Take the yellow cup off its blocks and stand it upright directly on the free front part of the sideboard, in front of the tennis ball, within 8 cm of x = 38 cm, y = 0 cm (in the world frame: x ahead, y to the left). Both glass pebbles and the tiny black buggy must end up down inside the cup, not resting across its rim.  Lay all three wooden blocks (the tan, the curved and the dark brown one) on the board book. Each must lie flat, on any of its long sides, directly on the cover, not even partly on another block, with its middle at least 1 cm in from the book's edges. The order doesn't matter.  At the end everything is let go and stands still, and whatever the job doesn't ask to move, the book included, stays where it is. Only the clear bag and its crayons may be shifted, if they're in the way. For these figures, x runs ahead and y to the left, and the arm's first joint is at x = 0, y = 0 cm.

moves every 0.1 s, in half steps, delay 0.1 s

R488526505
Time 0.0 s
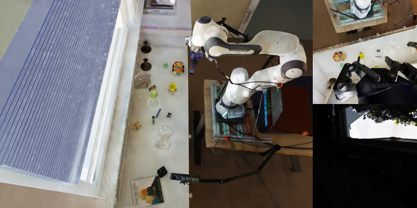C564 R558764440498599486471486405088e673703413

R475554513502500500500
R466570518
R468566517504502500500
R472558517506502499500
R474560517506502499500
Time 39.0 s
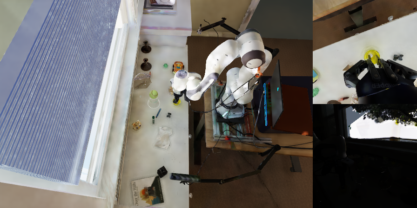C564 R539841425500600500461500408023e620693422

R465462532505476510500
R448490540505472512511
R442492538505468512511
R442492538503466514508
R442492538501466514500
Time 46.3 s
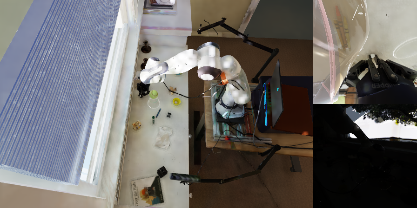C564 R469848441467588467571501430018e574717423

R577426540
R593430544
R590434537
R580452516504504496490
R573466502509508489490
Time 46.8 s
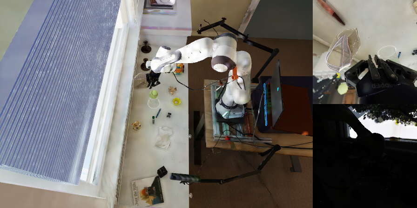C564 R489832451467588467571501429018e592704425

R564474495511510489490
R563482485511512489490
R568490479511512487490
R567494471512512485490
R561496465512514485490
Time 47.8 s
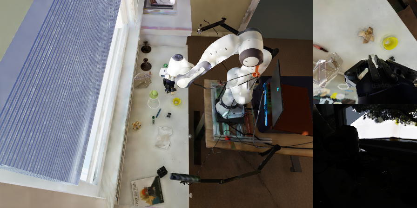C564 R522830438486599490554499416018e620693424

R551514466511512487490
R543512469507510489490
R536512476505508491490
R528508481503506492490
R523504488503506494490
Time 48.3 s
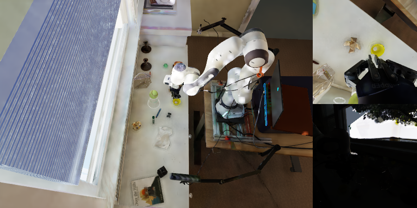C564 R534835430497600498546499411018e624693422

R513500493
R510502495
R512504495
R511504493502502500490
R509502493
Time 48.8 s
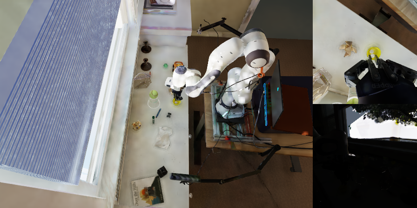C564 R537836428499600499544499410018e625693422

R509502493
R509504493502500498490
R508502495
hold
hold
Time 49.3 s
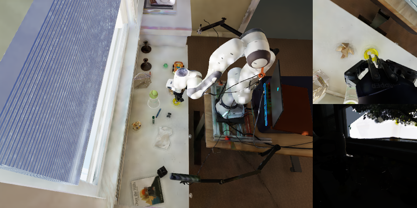C564 R539838426500600500544500410018e625693421

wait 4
R500510500
R500520500
R500524500
R498520500
R498514498
R498516498
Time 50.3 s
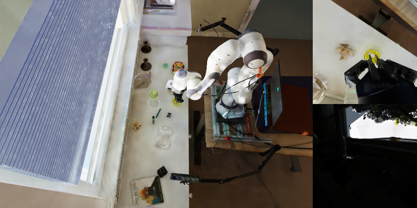C564 R540841426501600501544500410018e621693421

R500518498
R500514498
R500506498498500502514
R498502498498500502505
R500502498498500500505
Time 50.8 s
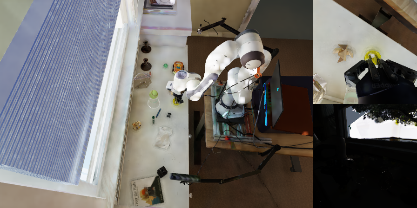C564 R540844426500600500543500410022e618693421

hold
hold
hold
hold
R498472500502502498500
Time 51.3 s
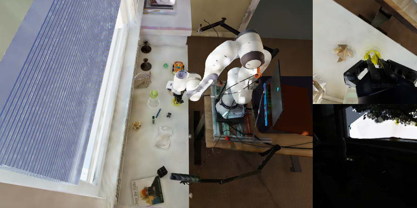C564 R540844426501600500543500410023e619693421

R498442500504504496500
R492434523508508481500
R485454546513512470500
R471484565516514464517
R469494564516514464517
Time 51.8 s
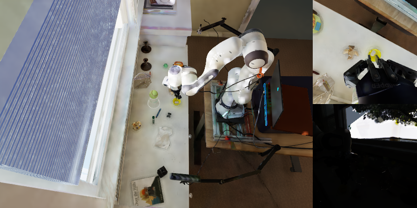C564 R537833432515599505537499407024e620693421

R478492557513512466514
R479488550509510473500
R482490540508510479500
R490496523505506489500
R492496519503502492500
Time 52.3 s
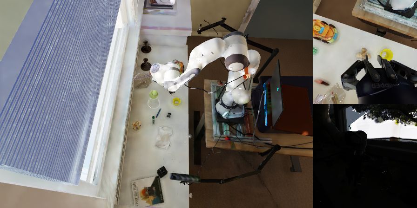C564 R532832444539591511527499404040e601699422

R494498519503502492500
R490498523503504492500
R490500519503502494500
R496498515501502494500
R494496515501502494500
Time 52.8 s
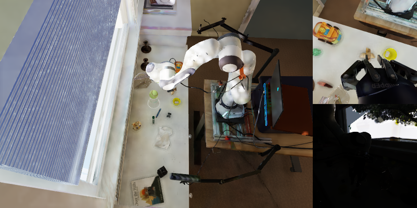C564 R530832448545589511525500403040e595702422

R492498517501502494500
R494500515501502494500
R497498506
hold
hold
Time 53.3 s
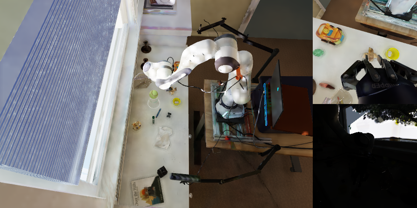C564 R528832451549587511524500403040e591704423

hold
hold
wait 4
R506516501502504500500
R510530503502506500500
R506530503
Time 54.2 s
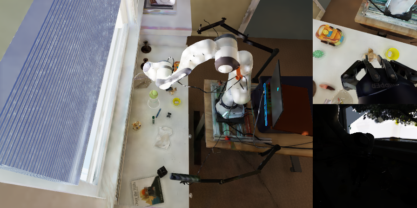C564 R530833451550586511522500402040e591704423

R504522504
R506514501
R510518501
R508518503
R504514504
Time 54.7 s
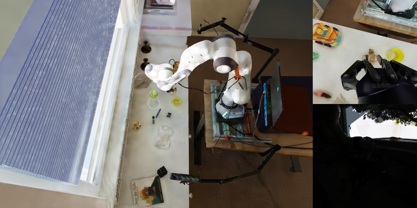C564 R532838451550586511521500402040e590705423

R504514504
R506516503
R504512504
R500506504500500502460
R498502504500500502460
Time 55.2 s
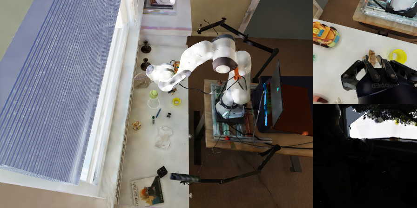C564 R533841452549586510521500402038e589705423

R498500502500500500463
R500500502500500500474
R500500500500500500480
R500500500500500500480
R500500500500500500480
R499482492
R498464484
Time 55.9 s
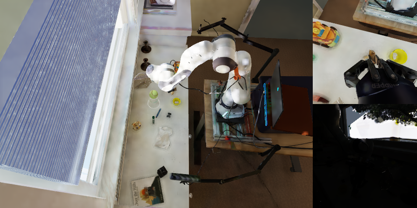C564 R533841452549586510521500402020e590705423

R496456458500504500490
R493466438500510500490
R493476430500510500490
R493476434500518500490
R493470436500526500490
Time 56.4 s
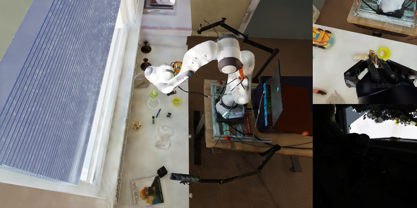C564 R532833439549587507514500401020e594702421

R493472438498526498490
R491474437500526498490
R491476435500528500490
R492478443500524500490
R492480445500526500490
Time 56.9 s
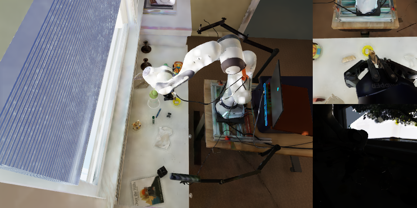C564 R530826423550587495489500401020e596701419

R488482441500528498490
R485484433498530500490
R483486433500530500490
R483490435500532500490
R481492436500532500490
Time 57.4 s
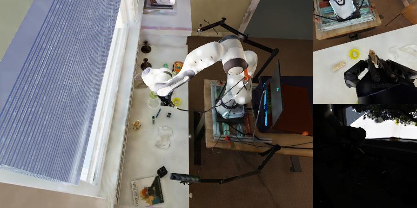C564 R526822406547587482463500407020e597700417

R479494436500532500490
R479494436500532500490
R477494434500532500490
R475496434500532500490
R475500436500532500490
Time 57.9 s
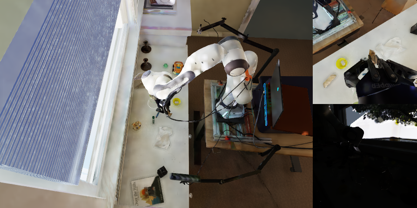C564 R520820390540586469437501422020e597700415

R475502436500532502490
R475504436500532502490
R475504436500532500490
R475504438498532500490
R473506438498532500490
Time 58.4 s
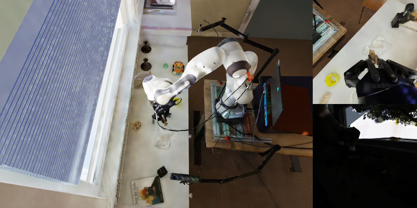C564 R514820373528587459417501444020e597700413

R473508436500532500490
R473506436500530500490
R471506439500530502490
R472508441500530500490
R471510437500530500490
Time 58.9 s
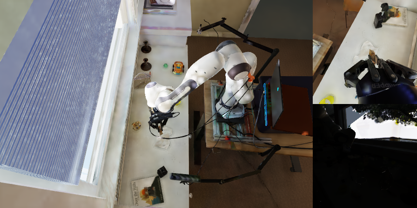C564 R506821357515587452405500470020e596701409

R469510433500530500490
R472506443500524500490
R474506444500524500490
R472506441500526500490
R471510435500526502490
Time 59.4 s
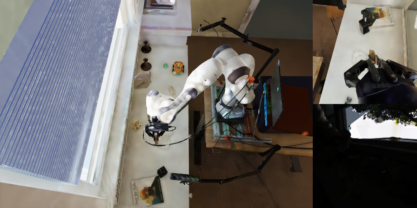C564 R499823342503587450400501495020e593704404

R471510431500518500490
R469510435498510500490
R467508439498508500490
R469510437
R473510434
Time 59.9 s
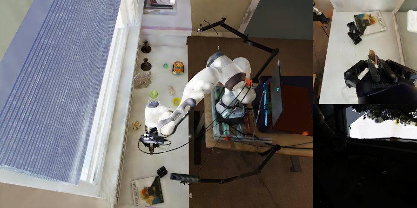C564 R492826325496586450400500508020e588709397

R469510435
R467512439
R469510437
R473510434
R471510437
